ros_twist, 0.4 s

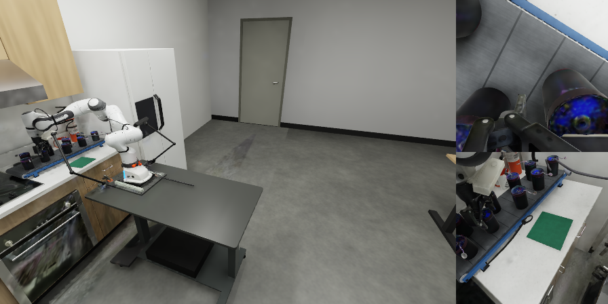R 648 216 286, -1 0 -100, -50 87 1, 83. Camera -1264 1089 1081, 33 -83 -45, -93 -37 0

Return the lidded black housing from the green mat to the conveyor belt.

twist: {linear: {x: -0.075, y: -0.039, z: 0.024}, angular: {x: 0.04, y: -0.09, z: 0.00}}
gripper: {position: 0.083}
